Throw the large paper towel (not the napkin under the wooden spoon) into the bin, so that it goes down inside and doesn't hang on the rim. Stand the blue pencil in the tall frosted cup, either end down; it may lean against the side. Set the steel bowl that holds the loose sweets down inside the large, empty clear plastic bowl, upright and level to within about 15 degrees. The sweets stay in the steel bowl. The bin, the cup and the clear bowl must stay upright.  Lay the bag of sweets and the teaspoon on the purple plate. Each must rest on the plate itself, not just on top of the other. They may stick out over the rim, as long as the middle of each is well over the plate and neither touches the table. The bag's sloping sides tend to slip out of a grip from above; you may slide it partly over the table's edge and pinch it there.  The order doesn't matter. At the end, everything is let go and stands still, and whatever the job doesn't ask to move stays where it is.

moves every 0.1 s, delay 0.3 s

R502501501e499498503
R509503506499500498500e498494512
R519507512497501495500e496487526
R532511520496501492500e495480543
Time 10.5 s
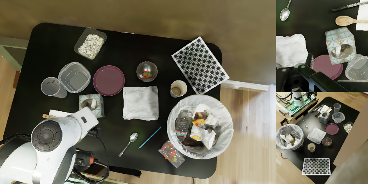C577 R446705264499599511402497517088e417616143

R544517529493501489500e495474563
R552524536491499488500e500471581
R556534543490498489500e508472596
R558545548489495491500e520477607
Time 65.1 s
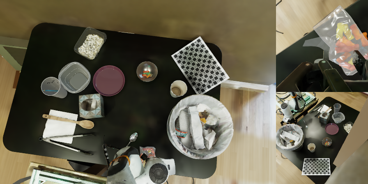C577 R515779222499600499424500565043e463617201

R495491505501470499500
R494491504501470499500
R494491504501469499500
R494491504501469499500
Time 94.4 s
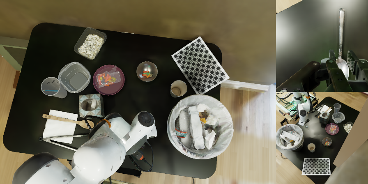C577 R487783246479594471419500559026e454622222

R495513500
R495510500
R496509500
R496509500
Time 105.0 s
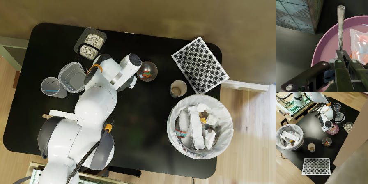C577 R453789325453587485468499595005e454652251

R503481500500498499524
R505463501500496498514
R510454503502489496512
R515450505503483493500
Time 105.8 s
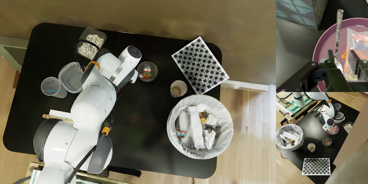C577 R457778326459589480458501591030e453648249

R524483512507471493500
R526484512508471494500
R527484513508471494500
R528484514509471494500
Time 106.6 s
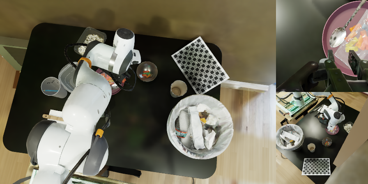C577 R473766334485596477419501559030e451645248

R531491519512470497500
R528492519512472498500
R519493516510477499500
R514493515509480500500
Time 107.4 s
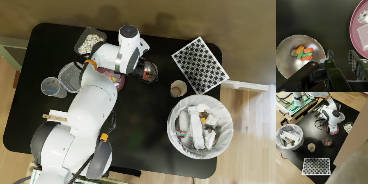C577 R490761342500599490401501516030e454645246

R504497511506489500500
R503498511506489500500
R503498511506489500500
R504498511506489500500
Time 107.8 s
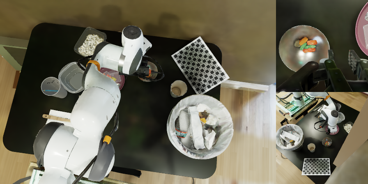C577 R493760344500600494400500506030e455645245

R503498510505490500500
R501499509505492501500
R498500508504494501500
R497500508504495500500
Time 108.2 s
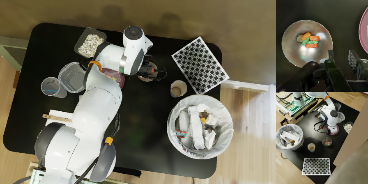C577 R495759345500600496400500500030e456645245

R497501508504495500500
R497501508504495500500
R497501505503496500500
R497502502502497501500
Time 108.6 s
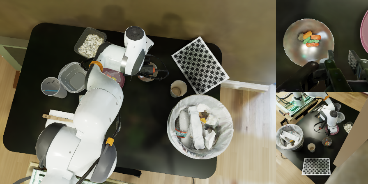C577 R496759345500600497400500498030e457645245

R498503500
R498502499
hold
hold
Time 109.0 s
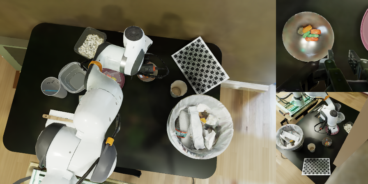C577 R496759347501600500400501494030e457645245

hold
hold
hold
hold
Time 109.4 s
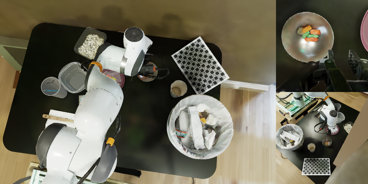C577 R495760347500600500400500494030e457645244

hold
hold
hold
R502514498
R503529497499501500500
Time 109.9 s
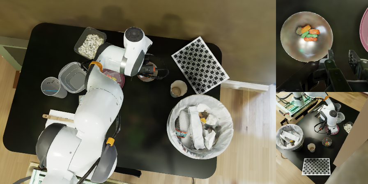C577 R495760347500600500400500494030e457645245

R503537497
R504542499
R504540501
R505535502
R506528503
R507522504
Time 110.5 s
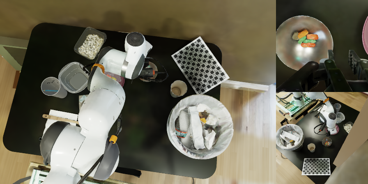C577 R495769346498600500400498494030e459648246

R508517505
R508514505500500497500
R509513505500500497500
R509513505499500497500
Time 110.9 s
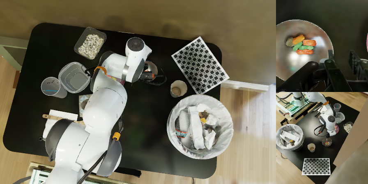C577 R494777345497600500400497495030e460652248

R509513505499500497500
R509513505499500497500
R508511505499500497500
R508509505499500497500
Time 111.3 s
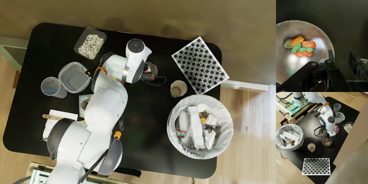C577 R494780345497600500400497495030e460654248

R509507505499500496470
R509506505500500496470
R508505504500500496474
R508505504499500496484
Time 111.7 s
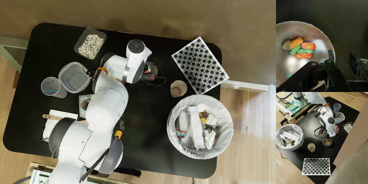C577 R494782345497600500400497495028e460655249

R507505503499500497494
R507505503499500497500
R506505502499500497500
R505504502
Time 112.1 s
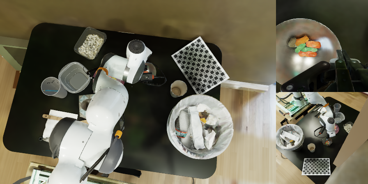C577 R495782346497600501400497495004e461655249

R503504501
R502504501
R501504500
R500503499
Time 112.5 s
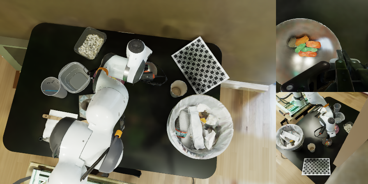C577 R496782346499600501400499494004e460656249

R500503498
R499503498
R499503498
R499503498
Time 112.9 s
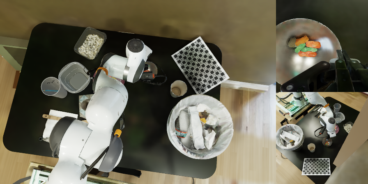C577 R496782347500600500400500495004e460657250

R499503498
R499503498
R499503498
R499503498
R499503498
R499503498
R499503498
R499503498
R499503498
R496484498499502500496
R493466499499504500496
R483453500499512500496
R473440500499518501496
R463438500499523501496
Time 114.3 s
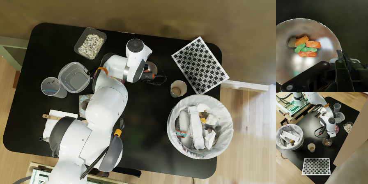C577 R496782347500600500400500496004e460656250

R457443497499526501496
R454451493499527502496
R453458490499528502496
R453462488499528502496
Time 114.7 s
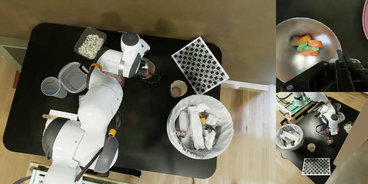C577 R491772351501600501401501514003e456652249

R453463487499529502496
R452464487499528502496
R451465487499528503496
R450468487499528503496
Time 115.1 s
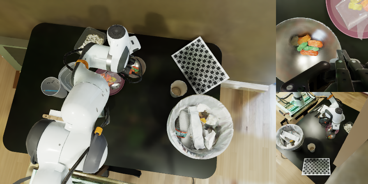C577 R478763353502600501409501541003e449645249

R449470487499528503496
R449473487498527502496
R449475487498526502496
R448477487499525503496
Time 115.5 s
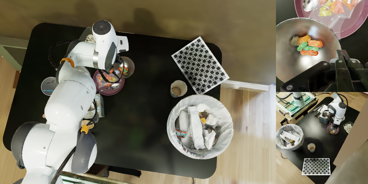C577 R465758355502600501424501565003e442641248

R449479486499525503496
R450482486499524503496
R450483486499524503496
R450485486499523503496
